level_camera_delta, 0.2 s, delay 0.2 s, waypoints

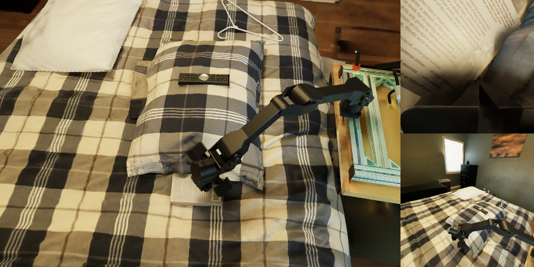R 6 1016 583, -39 87 30, -59 -49 64, 0. Camera 1084, 0 80 60, 100 0 0

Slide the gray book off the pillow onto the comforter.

R501504493499499499500
